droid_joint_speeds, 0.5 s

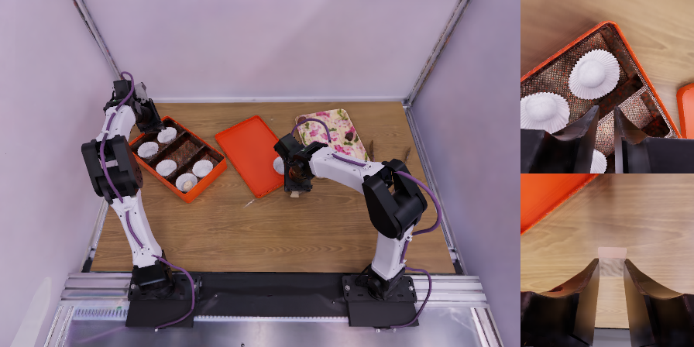R joints 38 105 73 -42 10 37, 295 -79 66, 32 3 -95, 1 -100 -3, 25. L joints 14 127 107 -35 14 -10, 531 391 107, 61 -11 -79, 24 -92 31, 17. Camera -192 11 952, 53 2 -85, 1 -100 -2

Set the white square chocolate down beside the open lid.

[0.00, -0.01, -0.02, 0.01, 0.00, 0.01, 0.78, 0.12, 0.21, 0.18, 0.00, 0.09, 0.13, 0.80]
